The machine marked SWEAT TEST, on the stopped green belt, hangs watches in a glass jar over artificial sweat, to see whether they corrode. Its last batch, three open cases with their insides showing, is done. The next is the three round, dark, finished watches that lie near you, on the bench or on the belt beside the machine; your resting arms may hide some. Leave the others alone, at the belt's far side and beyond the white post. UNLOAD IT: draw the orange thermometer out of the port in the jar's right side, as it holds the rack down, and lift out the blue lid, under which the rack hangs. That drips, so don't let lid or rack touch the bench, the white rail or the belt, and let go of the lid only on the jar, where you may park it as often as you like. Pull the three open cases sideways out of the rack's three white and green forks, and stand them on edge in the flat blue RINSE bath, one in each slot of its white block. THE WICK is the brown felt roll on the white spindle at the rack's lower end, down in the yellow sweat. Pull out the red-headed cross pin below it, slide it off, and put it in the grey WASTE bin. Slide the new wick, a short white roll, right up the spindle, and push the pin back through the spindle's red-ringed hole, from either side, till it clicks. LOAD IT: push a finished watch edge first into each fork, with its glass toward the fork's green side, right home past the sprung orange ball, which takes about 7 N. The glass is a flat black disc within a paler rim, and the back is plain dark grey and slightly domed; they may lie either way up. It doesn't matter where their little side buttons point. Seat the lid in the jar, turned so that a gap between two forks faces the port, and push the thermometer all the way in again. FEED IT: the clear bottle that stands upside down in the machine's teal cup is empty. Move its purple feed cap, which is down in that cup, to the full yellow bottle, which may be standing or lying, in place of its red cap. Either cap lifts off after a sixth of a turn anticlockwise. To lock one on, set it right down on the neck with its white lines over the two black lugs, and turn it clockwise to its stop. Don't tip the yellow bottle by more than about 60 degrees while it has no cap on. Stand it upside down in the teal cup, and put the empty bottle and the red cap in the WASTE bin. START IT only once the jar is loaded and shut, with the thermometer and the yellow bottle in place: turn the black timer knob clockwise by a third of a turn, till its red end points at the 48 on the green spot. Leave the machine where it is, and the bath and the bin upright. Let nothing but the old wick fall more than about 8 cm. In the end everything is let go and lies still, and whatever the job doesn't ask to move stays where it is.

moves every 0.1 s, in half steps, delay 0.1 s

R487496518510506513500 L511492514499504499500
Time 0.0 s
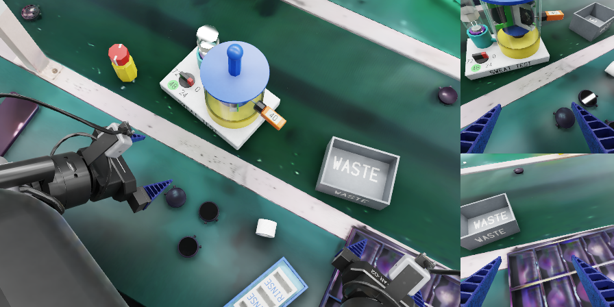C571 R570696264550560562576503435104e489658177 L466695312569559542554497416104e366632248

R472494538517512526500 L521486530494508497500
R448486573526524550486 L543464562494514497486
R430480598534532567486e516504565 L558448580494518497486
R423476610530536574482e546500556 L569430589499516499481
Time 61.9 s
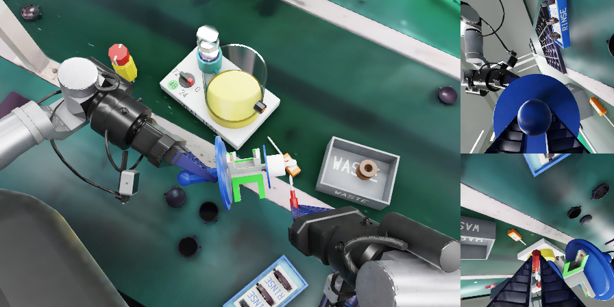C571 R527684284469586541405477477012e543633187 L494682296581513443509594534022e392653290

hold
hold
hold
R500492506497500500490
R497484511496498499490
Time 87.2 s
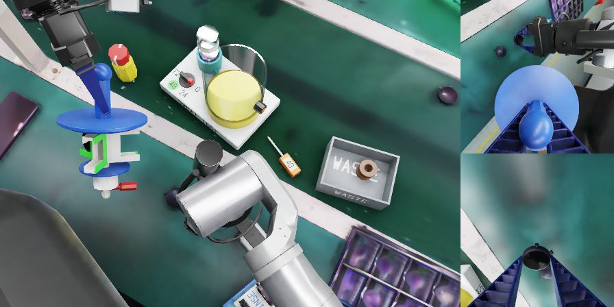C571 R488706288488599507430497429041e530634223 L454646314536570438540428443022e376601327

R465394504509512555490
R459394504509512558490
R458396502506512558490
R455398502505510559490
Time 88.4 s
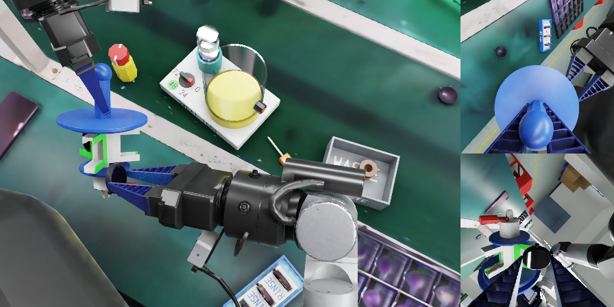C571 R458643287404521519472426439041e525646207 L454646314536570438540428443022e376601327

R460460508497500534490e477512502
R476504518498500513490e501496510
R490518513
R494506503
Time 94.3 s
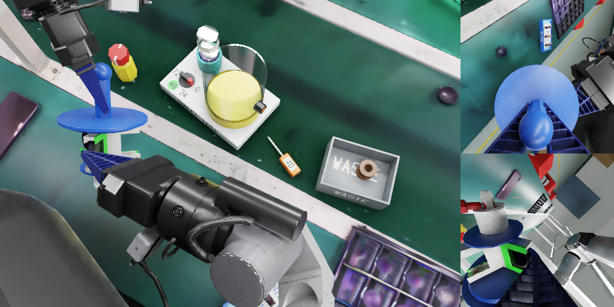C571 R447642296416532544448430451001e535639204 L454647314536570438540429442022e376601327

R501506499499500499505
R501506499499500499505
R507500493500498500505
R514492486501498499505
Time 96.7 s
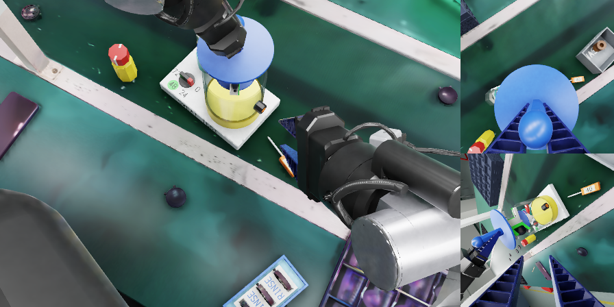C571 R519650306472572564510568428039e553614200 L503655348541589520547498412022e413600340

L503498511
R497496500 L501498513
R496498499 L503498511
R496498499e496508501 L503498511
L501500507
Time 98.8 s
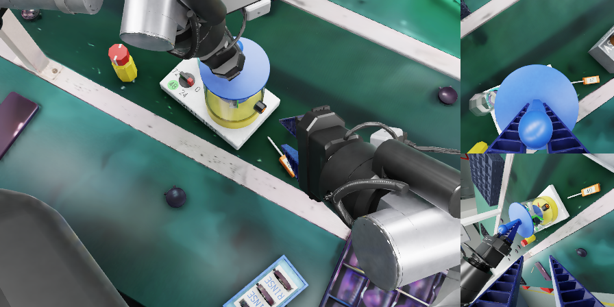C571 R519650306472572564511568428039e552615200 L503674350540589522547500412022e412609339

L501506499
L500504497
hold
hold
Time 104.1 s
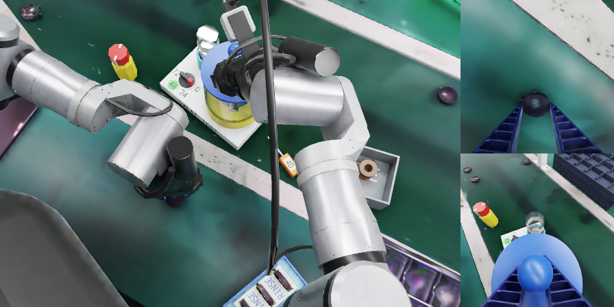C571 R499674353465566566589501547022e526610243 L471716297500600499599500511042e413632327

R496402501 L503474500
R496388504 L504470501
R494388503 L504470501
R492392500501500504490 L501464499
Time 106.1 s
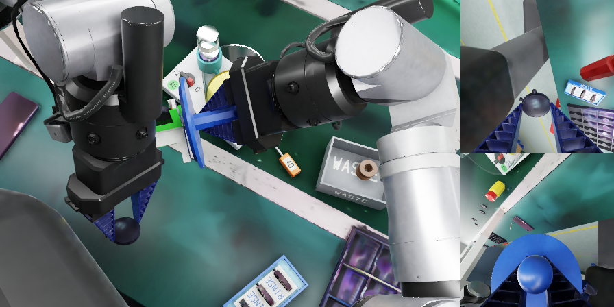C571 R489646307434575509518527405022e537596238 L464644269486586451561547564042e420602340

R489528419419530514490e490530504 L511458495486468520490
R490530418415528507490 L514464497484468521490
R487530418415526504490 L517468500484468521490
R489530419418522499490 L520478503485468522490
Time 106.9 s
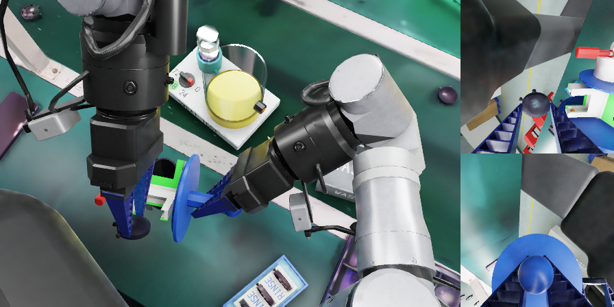C571 R486658277426556462483430431022e531606241 L469635269488571430518571568042e415598341

R496496499 L501506501
R497496500
R497496500
R499496499
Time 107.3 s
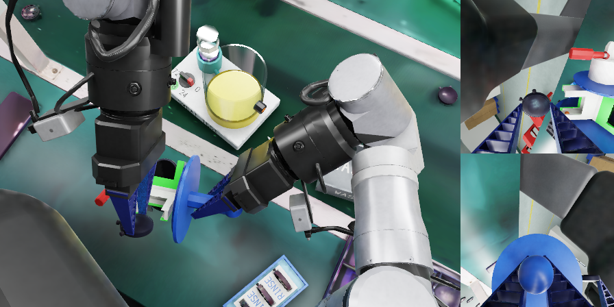C571 R486658277426555461483429432022e530606242 L469636270488570430517571568042e414599341

R499496499
hold
hold
hold
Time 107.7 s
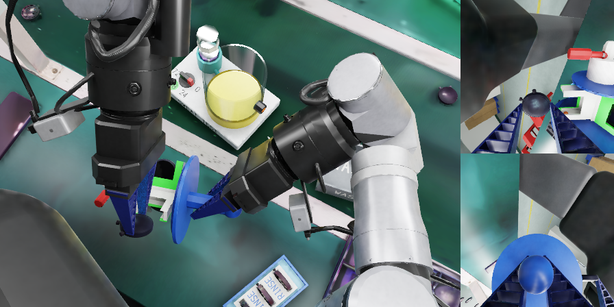C571 R486657277426555461484429431022e530606242 L469636270488570430517571568042e414600341

hold
L504508504
L506518509
L505526514
L503528517
L502526520
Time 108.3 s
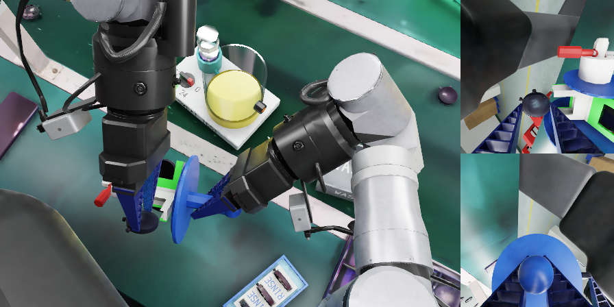C571 R486657277426555461484429431022e530606242 L470640272489570430518571568042e414601340

L501522518
L501514513
L500510508
L500506506
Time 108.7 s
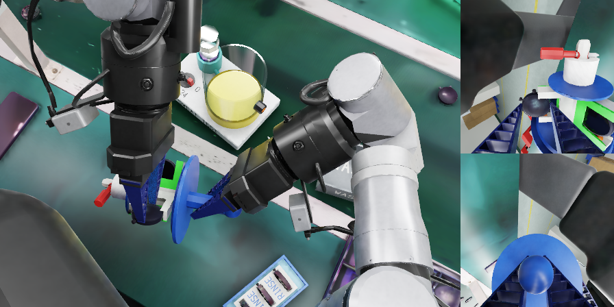C571 R486657277426555461484429431022e530606242 L471643275489570430517571568042e414603340

L500504503
hold
hold
L499502501500500500514
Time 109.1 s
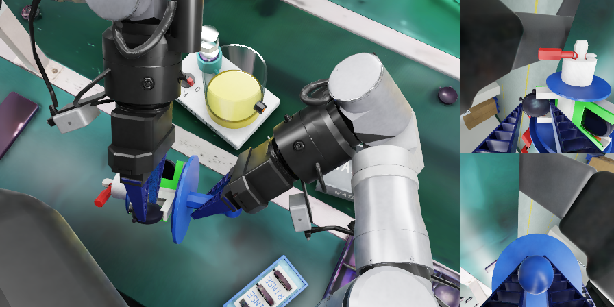C571 R486657277426555461484429431022e531606242 L471644275488570430517571568042e414603340

hold
hold
L500502503501498501494
L500504503501498501493
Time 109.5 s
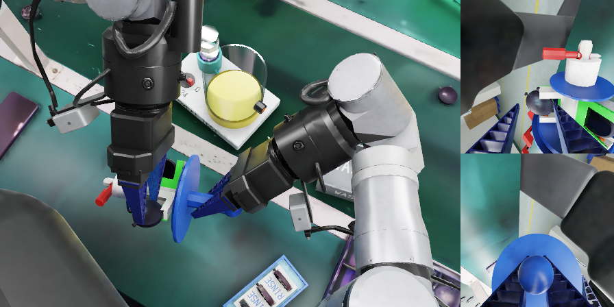C571 R486657277426556461483429431022e531606242 L471644275488570429517572568050e414603340

L500504503
hold
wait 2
L500498503514500497500
L500496506526500495500
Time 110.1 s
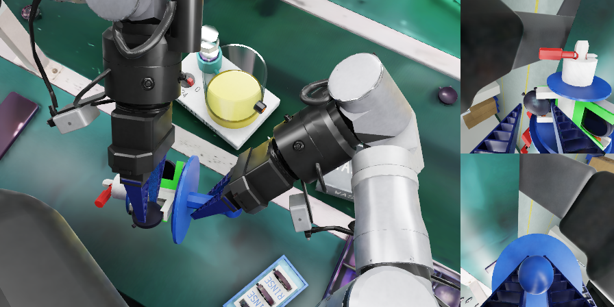C571 R486657277426555461483429431022e531606242 L471644275489571431516570569044e414602340

L501490507544500488500
L503484506557500487500
L499474490543504489482
R500504503 L492468472520506495481
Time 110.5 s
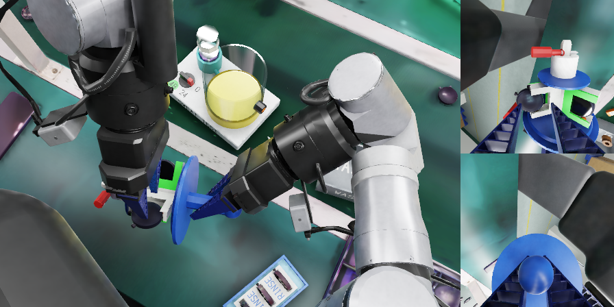C571 R486657277426555460484429431022e530606242 L471642277495590456517544588041e418593341

R500504503 L491468467513502496469
L489468466510502496479
L491496464506504497490
L494524465
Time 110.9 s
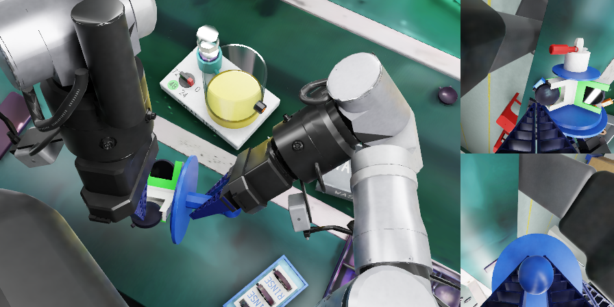C571 R486657277426555461484429431022e530606242 L470638272497594465519535592004e424588341

L495528486
L497518506
L502518520
L504522524
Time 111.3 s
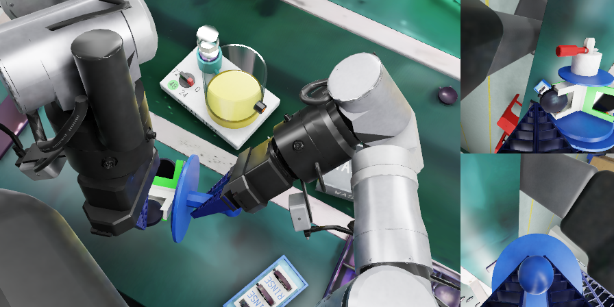C571 R486658277426556461483429431022e530606242 L470642270497594465520534592002e425590341

R499494496 L504520521500500500505
R497492494 L502516520501500501506
R494490494 L503508514501498501506
R494490494 L503504511503498500506
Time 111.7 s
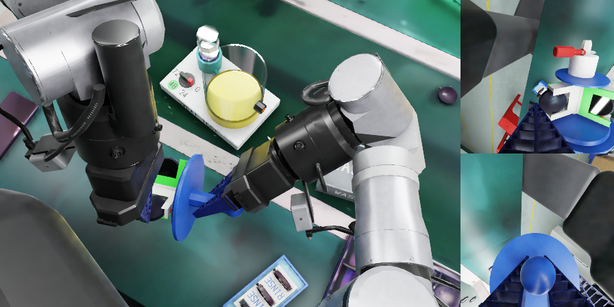C571 R487659278427557462481430431024e531606242 L470645273496593464521536591000e422592341

R493490493500498506490 L503504509504498499506
R493490493500498506490 L503504509503500500506
R492488494500496506490 L501502507503500500506
R493488496500496506490 L500502506503500500506
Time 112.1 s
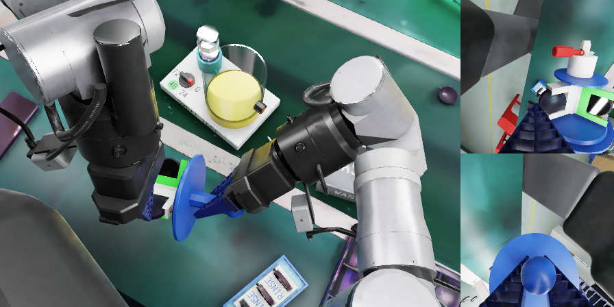C571 R487658277426556462482430431024e531606241 L471646274497594465521535591000e422592341

R497494500 L497500500500500500505
L497500500500500500505
L497500500500500500505
L497500500501500501505
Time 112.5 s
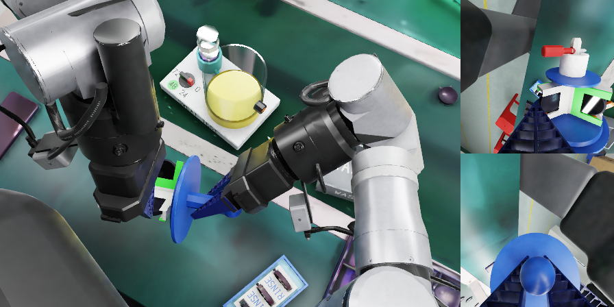C571 R486657277426555461483429431023e530606242 L471646274497594465520535592001e422592341

L497500500501500501505
L497500500500502500505
L497500500499502501505
L497500500499500501505
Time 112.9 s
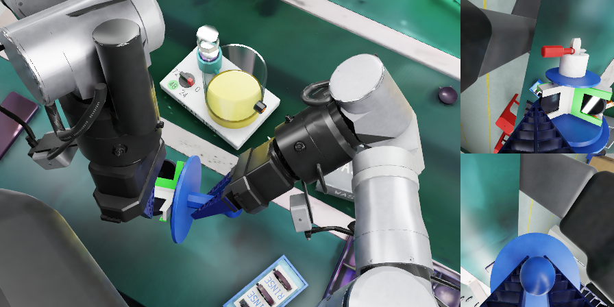C571 R486657277426555461484429431023e530606242 L471646274497594465521534592001e422592341

L497500500501500501505
L497500500501500501505
L497502500500500500505
L497502500500500500505
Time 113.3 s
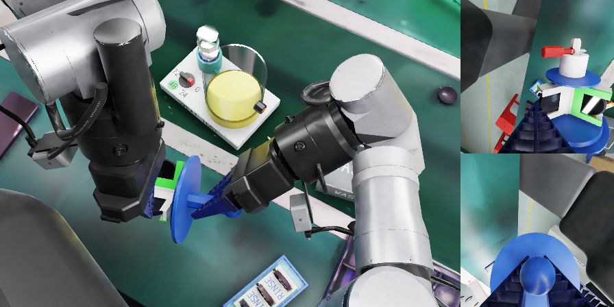C571 R486657277426555461484429431023e530606242 L471645274497594465520535592000e422592341

L497502500500500500506
L499500501501500501506
L499500501501500501506
R500494517514498500490 L499500501500502500506
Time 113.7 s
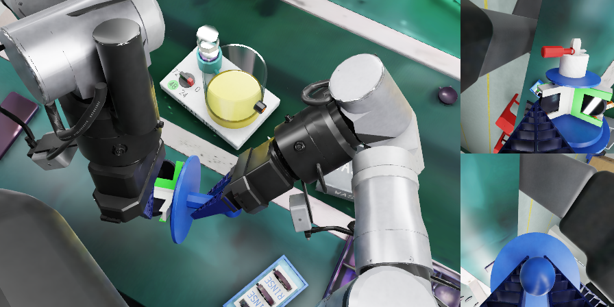C571 R486657277426555461484429431023e530605242 L471645274497594465520535592000e422592341

R501488535530494502490 L499502501500500500506
R502476568555486502490 L499500501500500500506
R503468589574480501490 L499500501501500501505
R507468599582476496490 L497500500501500501505
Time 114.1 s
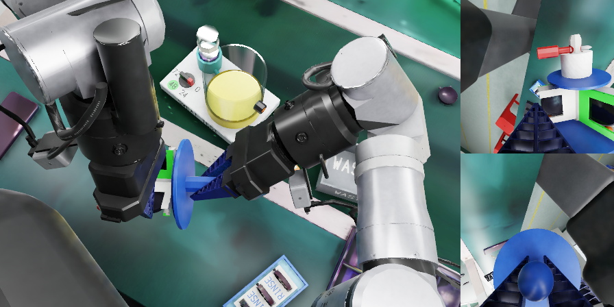C571 R486653286427562472493452412023e530602243 L471646275497594466520534592001e422592341

R512474599582474490490 L501498496499500499505
R512476596581470486490 L501498496
R514476595580468482490
R515478591578464477490 L496470499502502493500
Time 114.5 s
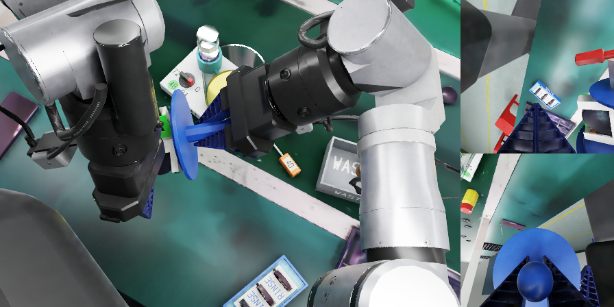C571 R487647305434575498515510402023e529594245 L471646274497594466520534592002e421591341

R518478591577460473490 L492440500503506486500
R520482587573458469490e490470507 L501470544509538472507
R518482585571458467490 L510516585513568462507
R524488580570456460490 L512542605516576462512
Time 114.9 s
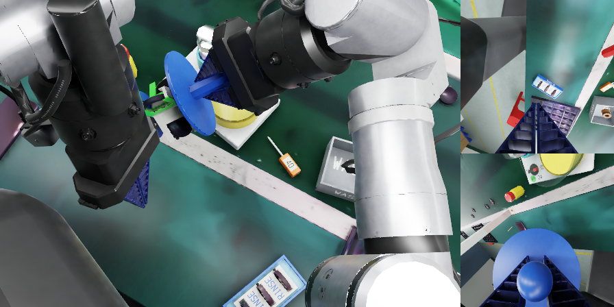C571 R489642323445580522549553431023e527589246 L471640280504595469543526586006e415588341

R527488580567454457490 L514546612518582461509
R524488577564452454490 L513548618519588459512e427522487
R524490574565454452490 L515552625523594458508e432524485
R527492568562452449490 L516556632528600457512e442524483
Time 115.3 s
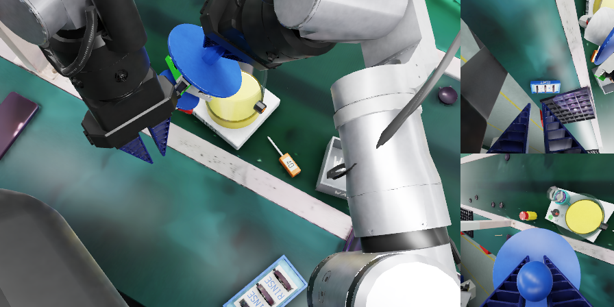C571 R493639338457579544583554483023e527586246 L473647298514596475585501553020e402592340

R530496566559452446490 L515556633530602457508e452526485
R519500540535474467490 L510544602525574468505e466520488
R519506534530478468490 L509544605526574469508e473522490
R519506529523484475490 L504530571519546482508
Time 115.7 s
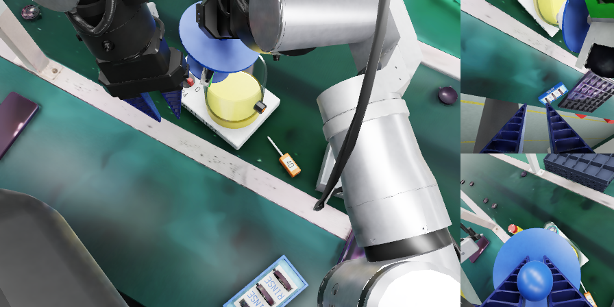C571 R496638348466574558594525524023e529587245 L476655317524595480597475499031e395596338

R522508534530478468490 L509528569517548481505
R518504527523482475490 L508520548513538485500
R513534513510494487490 L509528564519544482507
R508530509504500496490 L509518547516538485507
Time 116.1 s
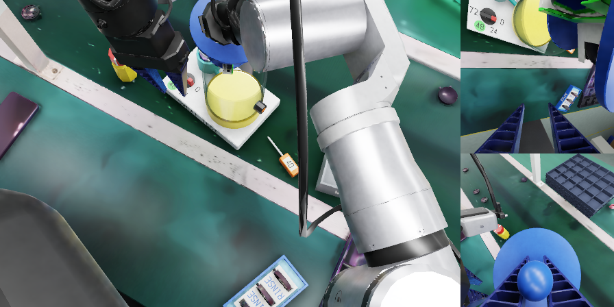C571 R498640352470570565592505538023e530589244 L478661330531594483586465463038e393599337

R508548509506498494490 L507526562519540485505
R508528511507498496490 L508518545514536486500
R507544504 L506526561519542485508
R507524507 L508518545516536488507
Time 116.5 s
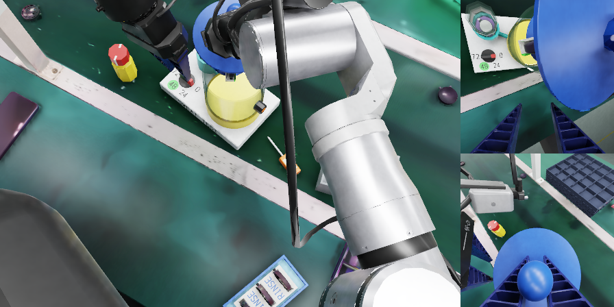C571 R499648353470569565592502540023e530593244 L479665341536592485565463434045e394602336

R510542504 L507526562520540486500
R511524509 L508520545516536488500
R508524506 L506528561523540486508
R508506509 L506520544519536488508
